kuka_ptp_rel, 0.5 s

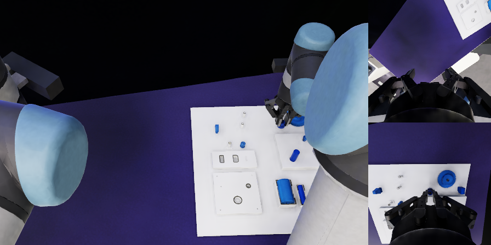R joints -203 -74 120 -136 -90 -13, 506 -314 54, 1 -1 -100, -16 -99 1, 14. L joints -205 -117 115 -89 -89 18, 331 252 317, 2 2 -100, -68 -73 -2, 85. Camera 7 61 803, 58 -11 -81, -19 -98 0

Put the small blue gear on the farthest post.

R: PTP_REL {A1 6.84, A2 1.39, A3 -1.35, A4 -4.71, A5 0.14, A6 7.04}
R: GRIP(3.9)
